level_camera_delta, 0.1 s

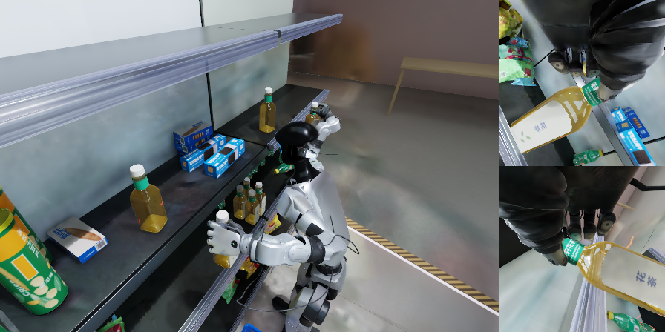R 312 472 1162, -81 6 58, -57 16 -81, 23, tips 0 -82 142, -2 -119 140, 8 -81 91, 20 -85 88, 33 -89 77. L -68 490 443, 4 52 85, -100 4 2, 23, tips -34 101 112, -31 137 111, -15 99 72, 1 101 74, 16 98 65. Camera 953, 0 57 82, 100 0 0

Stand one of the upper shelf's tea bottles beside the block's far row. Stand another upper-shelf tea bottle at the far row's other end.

R505529490502498501477t500501500 L500540516497501498477t500499500
